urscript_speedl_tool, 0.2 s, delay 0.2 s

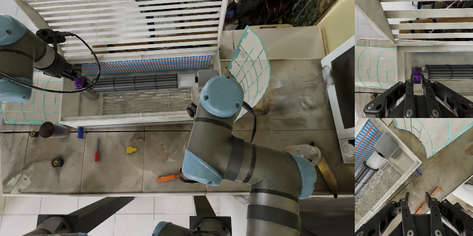R 59 648 112, 0 100 0, 74 0 -68, 47. L -423 689 312, -1 100 8, 100 0 5, 23. Camera 852, -5 98 21, 100 5 0

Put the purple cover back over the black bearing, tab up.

speedl(in_tool([0.000, 0.000, 0.000, 0.00, 0.00, 0.00]), a=5) # right
rq_move(116) # right
speedl(in_tool([-0.014, -0.004, 0.028, 0.00, 0.15, 0.01]), a=5) # left
rq_move(255) # left
